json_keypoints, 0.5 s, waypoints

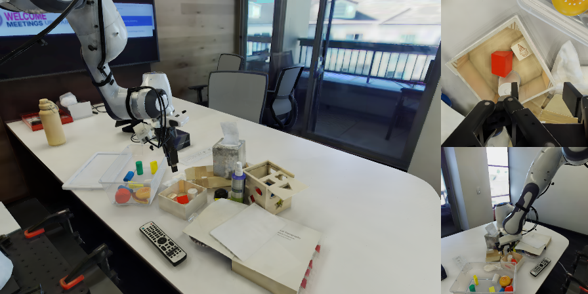R 603 105 147, 4 -8 -100, 44 90 -5, 54. Camera 41 -599 649, 69 58 -43, 64 -77 -1
{"arm": {"points": [598.1, 114.7, 266.4, 586.7, 72.5, 148.8, 619.3, 138.4, 145.0]}}

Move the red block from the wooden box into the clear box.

{"arm": {"points": [586.6, 63.0, 250.4, 579.2, 21.2, 132.4, 612.1, 86.6, 129.8]}}
